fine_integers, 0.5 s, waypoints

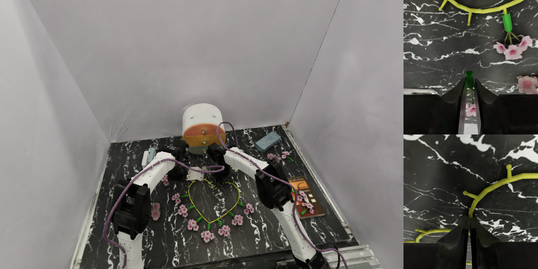R 400 -51 17, 8 -11 -99, -84 -54 -1, 5. L 400 163 89, 13 -11 -99, -97 19 -14, 9. Camera -93 58 892, 69 -4 -72, -8 -100 -3
39976,-5085,1692,27012,-14767,1876,458,39996,16288,8883,-19683,23958,-2529,923

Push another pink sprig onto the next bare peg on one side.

39977,-5084,1692,27028,-14758,1904,0,40979,13769,4578,-15952,26458,-1236,0
